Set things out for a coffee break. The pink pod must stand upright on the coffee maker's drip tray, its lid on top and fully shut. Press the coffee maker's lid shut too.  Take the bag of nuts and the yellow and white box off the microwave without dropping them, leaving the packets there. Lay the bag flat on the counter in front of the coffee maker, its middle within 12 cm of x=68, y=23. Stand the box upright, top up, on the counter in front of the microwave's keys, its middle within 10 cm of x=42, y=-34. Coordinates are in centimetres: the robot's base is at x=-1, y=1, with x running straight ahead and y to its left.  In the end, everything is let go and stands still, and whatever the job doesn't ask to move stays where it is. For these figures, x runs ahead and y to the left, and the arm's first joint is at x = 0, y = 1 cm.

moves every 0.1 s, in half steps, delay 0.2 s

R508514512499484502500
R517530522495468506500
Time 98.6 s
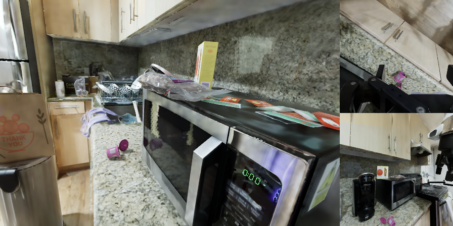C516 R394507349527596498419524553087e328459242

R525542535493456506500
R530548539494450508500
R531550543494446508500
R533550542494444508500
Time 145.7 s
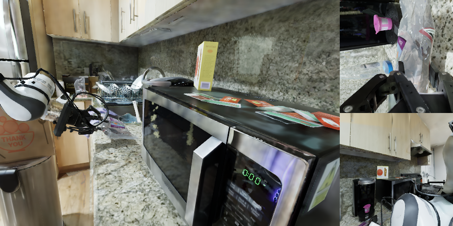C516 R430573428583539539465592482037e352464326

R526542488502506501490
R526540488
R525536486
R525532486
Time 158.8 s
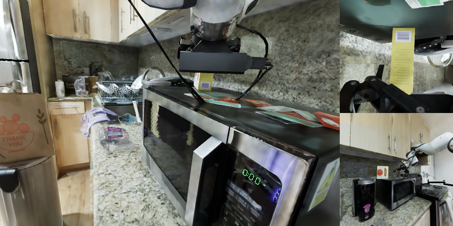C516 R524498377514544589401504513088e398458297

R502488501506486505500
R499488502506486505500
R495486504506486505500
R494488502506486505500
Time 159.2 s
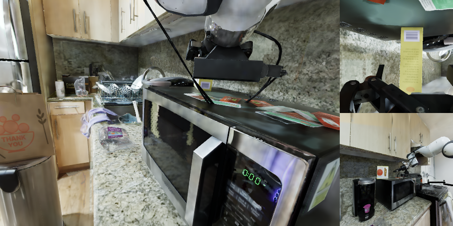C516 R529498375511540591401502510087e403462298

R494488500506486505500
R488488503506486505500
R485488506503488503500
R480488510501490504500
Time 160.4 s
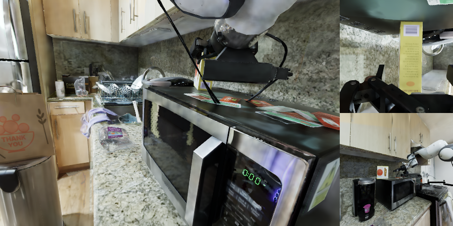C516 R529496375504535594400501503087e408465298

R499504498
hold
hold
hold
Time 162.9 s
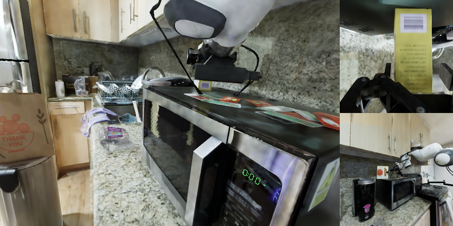C516 R528500399500538592400499500069e412472307

R513494515506506498460
R512494513506506498460
R512494513506506498460
R510496512504506499460
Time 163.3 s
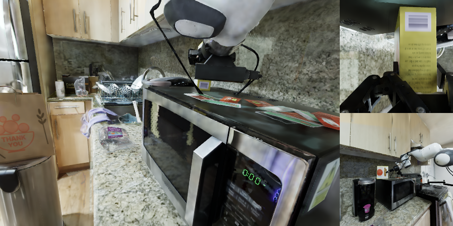C516 R528500400501538592400500501049e412473307

R507496508504504499460
R504496505502502499460
hold
hold
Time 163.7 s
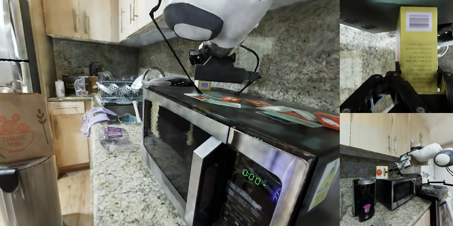C516 R529499401503537593400500503045e412473308

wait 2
R499476498
R499458498
R499460498
R501470496
R500484492
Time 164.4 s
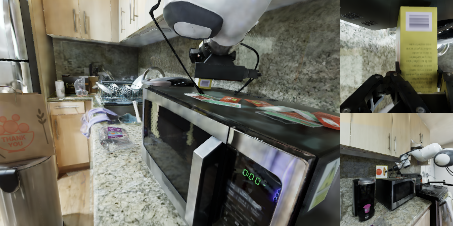C516 R529497402503536593400500503045e412473308

R500492492
R498496492
R498496492
R498496492
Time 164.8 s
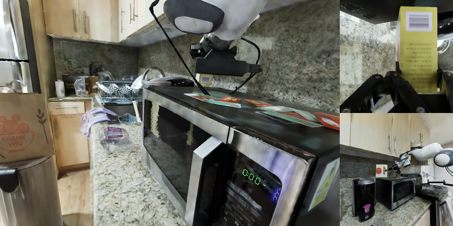C516 R530494402504535593400500504045e412473308

R496498495
R494500495
R493502498
R493502498
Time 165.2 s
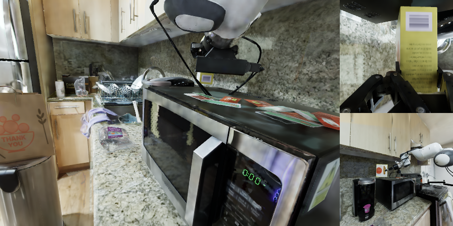C516 R530494402504535593400500504045e412473307

R495502497
hold
hold
hold
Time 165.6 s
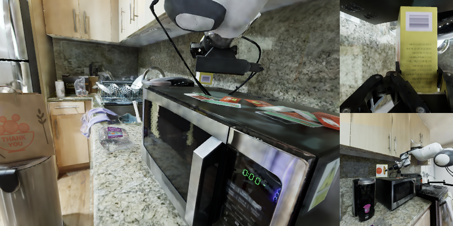C516 R529494401503536593400500503045e412473307

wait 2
R492492471498514501490
R486486444496528501490
R483484440496532501490
R469480428497538503490
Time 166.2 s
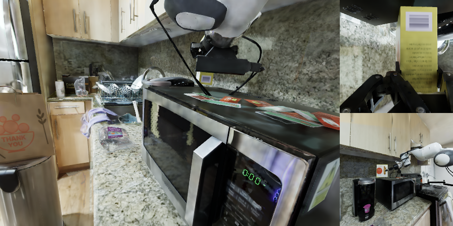C516 R530494400505537593400500505045e411472307

R458484419495544504490
R457494431497536503490
R450496429494538508490
R449500425491542511490
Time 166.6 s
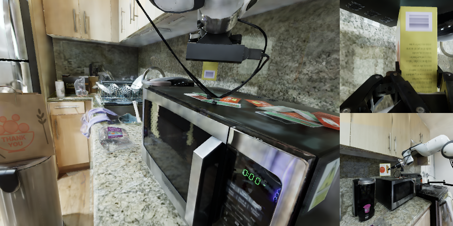C516 R531489390522541589403501524045e400462303

R451498425487546514490
R448492428485546515490
R447490432484546517490
R449490433484546517490
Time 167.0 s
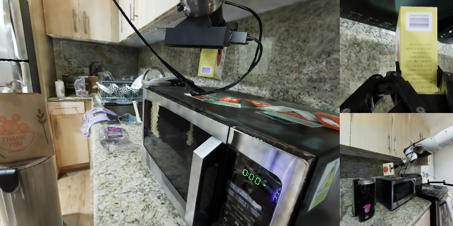C516 R528487380539548579410499545045e389454296

R452490435486546517490
R453488437485546515490
R453488439487546514490
R452486441489546512490
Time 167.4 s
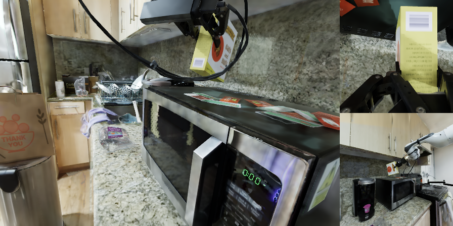C516 R524485369551560561425497566045e381449288

R443486441492546507490
R437490441495546504490
R428496438498546499490
R418502434499544496490
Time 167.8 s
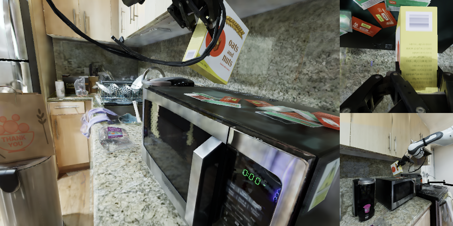C516 R520482358561569539446500584045e376447279

R429506456499528496490
R423510458502526493490
R420514454501528489490
R429516462501524489490
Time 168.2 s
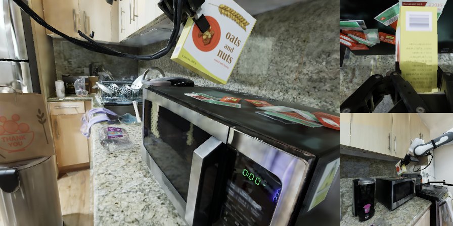C516 R513482347570568522468502595045e368446271

R419518459501526487490
R416520454500528485490
R424518460501524487490
R418518455500524485490
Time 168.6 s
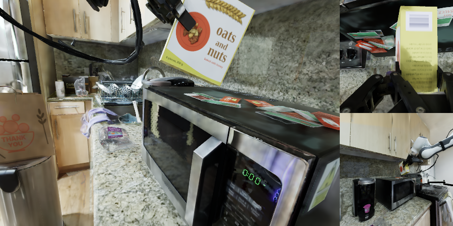C516 R506483340576564510485503599045e360445266

R415520450499528484490
R425518457498524486490
R420520454498526486490
R418522449497528484490
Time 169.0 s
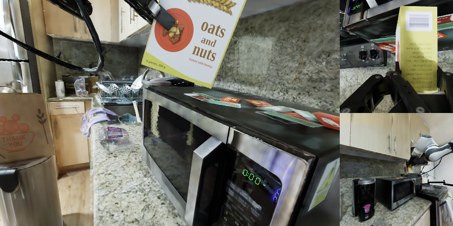C516 R497484332581558497502503600045e350446264

R429520456498524486490
R433536455496524487490
R436548450496526485490
R443552454496526487490
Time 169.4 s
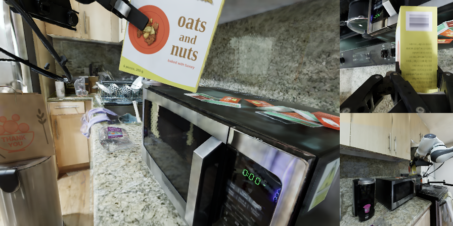C516 R489486324583552483519501598045e341448263

R451568460495522489490
R463578465493520490490
R469590465493518490490
R476572476494512493490
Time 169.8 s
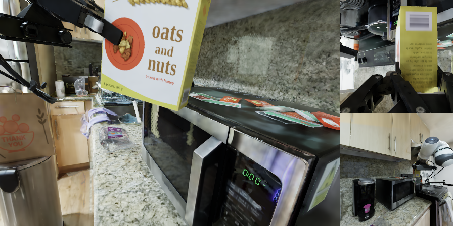C516 R483494316583547470535499594045e335450264

R485576484493508496490
R494580487493506496490
R499594490493508496490
R498582494493504498490
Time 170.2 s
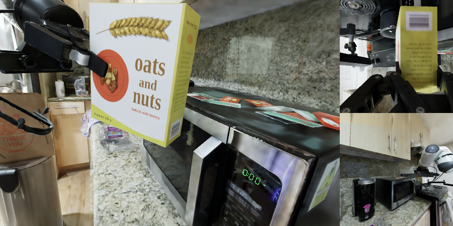C516 R480504311582543462543498590045e334450267

R501586496492504500490
R503588495492506500490
R504596491491508498490
R501580498492504500490
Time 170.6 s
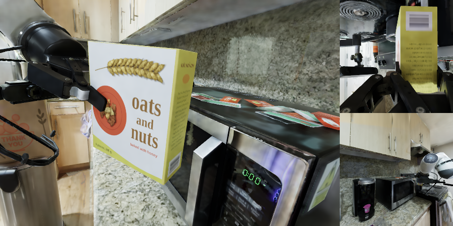C516 R481516308580541457548497588045e338448271

R501586498492504500490
R503588495494504500490
R502600491492506500490
R501584496492504500490
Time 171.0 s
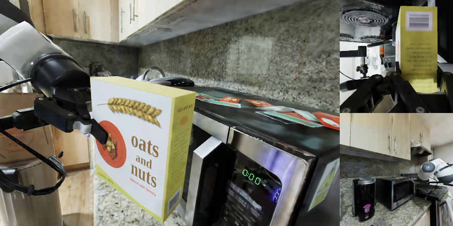C516 R482527306579539452553498585045e346446276

R503588495492504502490
R505590494494502502490
R508598491494504500490
R505580496494502502490
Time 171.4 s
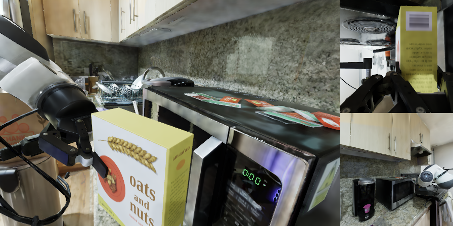C516 R483539303577537448557498582045e355445280

R508584498495500504490
R512588499495498504490
R515592494495498504490
R512580497495496504490
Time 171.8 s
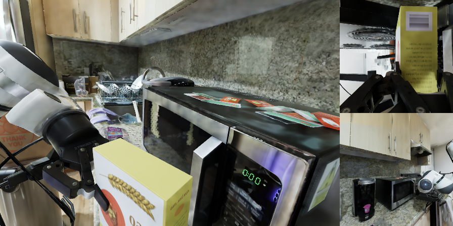C516 R484550300575536445560497580045e365446283

R510576499495496506490
R508566500495496506490
R506560500495496506490
R504554501495496506490
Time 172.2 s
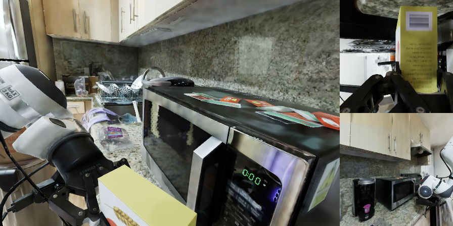C516 R487560298575536445560497580045e376447286

R502548501495496506490
R499538502495496506490
R497534505495496504490
R495532506495496504490
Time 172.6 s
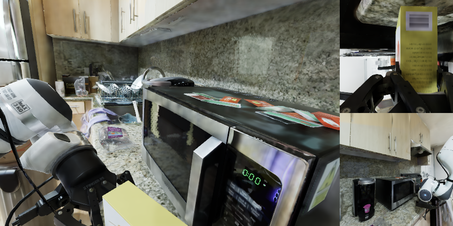C516 R488566297575536444560497580045e382449287

R493532506495494506490
R492534507495494506490
R492530507495494506490
R492524507495496506490
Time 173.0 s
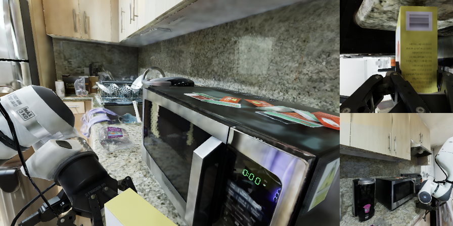C516 R489570297575535444560497580045e385450288

R492518507495496506490
R492514507495496506490
R490512507495496504490
R489512505495496504490
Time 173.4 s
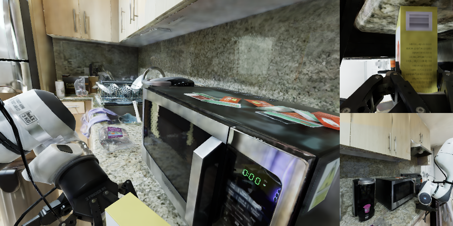C516 R489571297575536444560497580045e387451289

R489510505495496504490
R491506505495496504490
R491506505497496503490
R492506502
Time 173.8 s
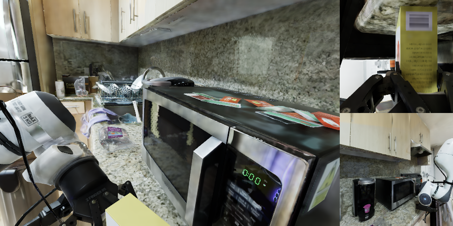C516 R489572298575535444560498580045e387451289

R494506500
R493506498
R493506498
R493506498
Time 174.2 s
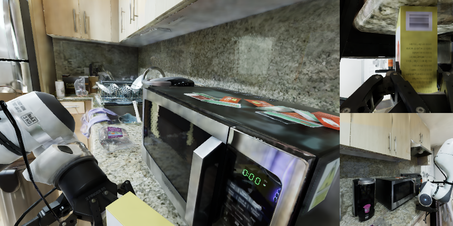C516 R488572298576535445559499581045e387451289

R495506497
R494506495
R495506497
R495506497
R495506497
R495506497
R495504497
R495504497
R495504497
R495504497
R498504499
R498504499
hold
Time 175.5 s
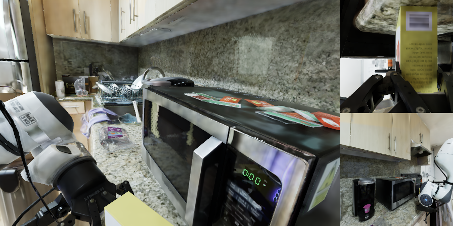C516 R488572298576535445558500581045e387451289

hold
R498502499
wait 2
R498502501501502502514
R498502501501502502505
R498500501501502502512
R503492503500500500506
R512484507499500496512
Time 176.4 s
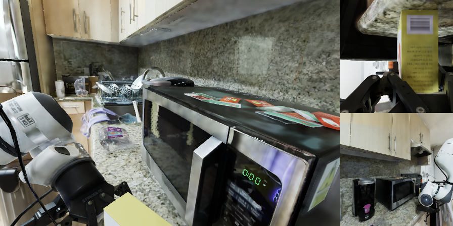C516 R486574297575537445559500581051e387451289

R515482508499500496507
R515482508499500496512
R510482507499500496507
R483482521497500497513
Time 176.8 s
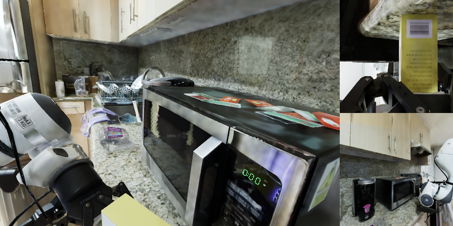C516 R486574297575537445559500581065e387451289

R456482534498500499508
R432474547498500499514
R416466549497498497508
R430468533497498497505
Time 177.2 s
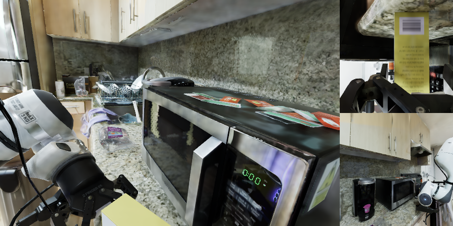C516 R485573301575538445559500580080e385451289

R421442521
R412418513
R397394511496500495500
R387376512496498493500
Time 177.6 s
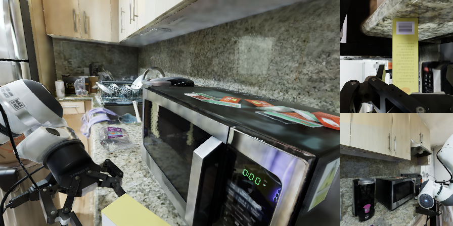C516 R474569309574539445559500581087e377448289

R413402500496498493500
R445436489496498493500
R475468478494500495500
R489490476495500497500
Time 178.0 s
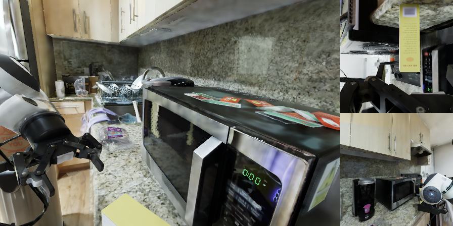C516 R461555314575538446559499581087e359446284

R495500483
R496500487
R499498490
R500494492
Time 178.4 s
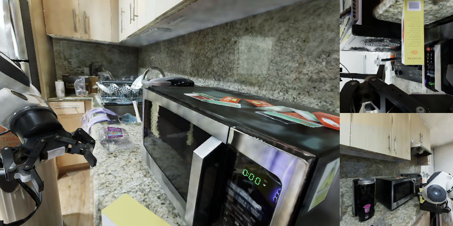C516 R459553312575537446559500581087e354445281

R501494496
R501494498
R502496499
hold
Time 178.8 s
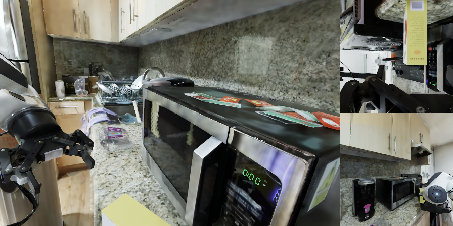C516 R458552311575536445559500581087e354445281

hold
hold
hold
hold
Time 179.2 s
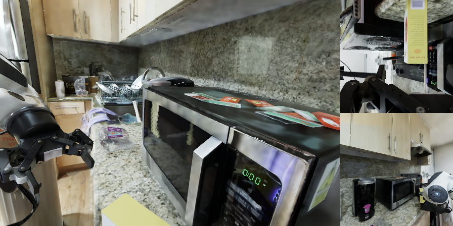C516 R458552311575536445559500581087e353446280

hold
hold
hold
hold
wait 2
